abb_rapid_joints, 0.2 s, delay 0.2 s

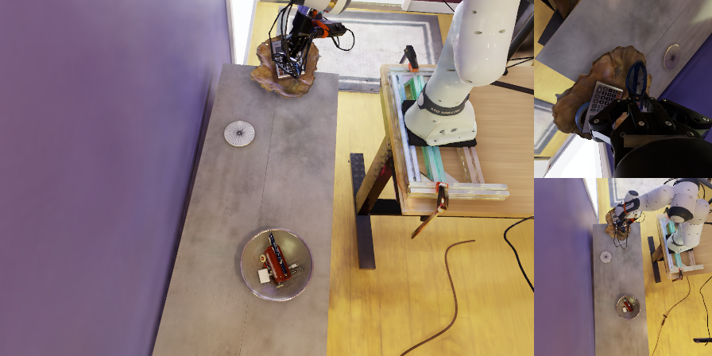R joints -8 13 -20 -141 62 151 -31, 448 -209 130, 33 23 -92, 71 58 40, 25. Camera 502 736 1058, 1 -46 -89, -100 -3 1
MoveAbsJ [-8.4,12.8,-20.0,-141.1,61.9,150.8,-31.0], vmax, fine, tool0;
g_MoveTo 25.0;

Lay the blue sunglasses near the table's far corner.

MoveAbsJ [-6.6,11.6,-22.2,-141.8,59.9,148.8,-28.6], vmax, fine, tool0;
g_MoveTo 0.0;
